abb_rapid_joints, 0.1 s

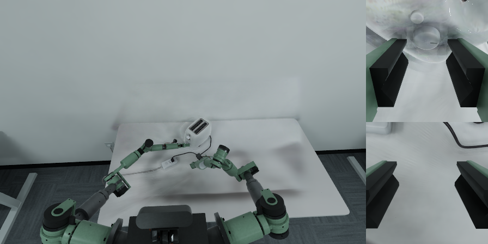R joints 148 -81 -108 -120 36 131 31, 426 -174 189, 49 16 -85, 46 -88 10, 48. L joints 31 101 -56 -29 -101 34 23, 642 -120 47, 27 -89 -36, -45 -45 77, 32. Camera -129 -35 1272, 64 -4 -77, -5 -100 2
T_ROB_R: MoveAbsJ [147.7,-80.6,-107.6,-120.3,35.6,131.5,30.7], vmax, fine, tool0;
T_ROB_R: g_MoveTo 48.0;
T_ROB_L: MoveAbsJ [31.5,101.3,-55.9,-28.6,-101.2,34.0,23.3], vmax, fine, tool0;
T_ROB_L: g_MoveTo 32.1;

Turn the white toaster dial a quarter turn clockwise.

T_ROB_R: MoveAbsJ [147.4,-80.8,-107.8,-120.5,35.5,131.0,30.8], vmax, fine, tool0;
T_ROB_R: g_MoveTo 49.7;
T_ROB_L: MoveAbsJ [31.5,101.3,-55.9,-28.6,-101.2,34.0,23.4], vmax, fine, tool0;
T_ROB_L: g_MoveTo 12.7;
